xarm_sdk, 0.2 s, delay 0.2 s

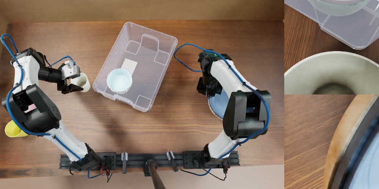R 283 -288 68, -20 -29 -94, -37 -86 34, 11. L 346 305 118, 8 -68 -73, -98 -18 6, 76. Camera 28 29 898, 30 0 -95, -2 -100 0
right.set_servo_cartesian([282.6, -288.0, 68.3, 159.9, 4.1, -24.5])
right.set_gripper_position(94)
left.set_servo_cartesian([345.8, 305.3, 118.0, 175.1, -43.0, -76.2])
left.set_gripper_position(658)

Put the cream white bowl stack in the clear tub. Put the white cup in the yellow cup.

right.set_servo_cartesian([292.1, -283.2, 141.9, 159.8, 0.7, -10.3])
right.set_gripper_position(0)
left.set_servo_cartesian([311.2, 342.9, 141.9, 179.0, -41.7, -66.4])
left.set_gripper_position(541)
